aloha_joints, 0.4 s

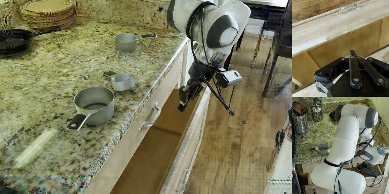R joints -16 41 -8 -129 85 151 -97, 428 -161 -145, 24 33 -91, 8 93 36, 0. Camera 159 443 379, 45 -67 -59, -83 -56 0
[-0.271, 0.712, -0.141, -2.256, 1.477, 2.643, -1.684, 0.00]

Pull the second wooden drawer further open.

[-0.244, 0.917, -0.140, -2.081, 1.436, 2.681, -1.607, 0.00]
